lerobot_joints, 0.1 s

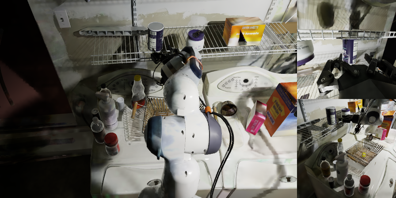R joints -17 4 10 -113 136 146 -142, 751 -41 365, 96 26 -1, -26 96 1, 87. Camera -237 114 1102, 65 -6 -76, -9 -100 1
{"j1.pos": -17.0, "j2.pos": 3.5, "j3.pos": 10.0, "j4.pos": -112.9, "j5.pos": 136.4, "j6.pos": 146.3, "j7.pos": -141.5, "grip.pos": 99}

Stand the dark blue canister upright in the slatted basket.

{"j1.pos": -16.6, "j2.pos": 6.4, "j3.pos": 10.2, "j4.pos": -110.1, "j5.pos": 136.9, "j6.pos": 147.1, "j7.pos": -142.8, "grip.pos": 100}
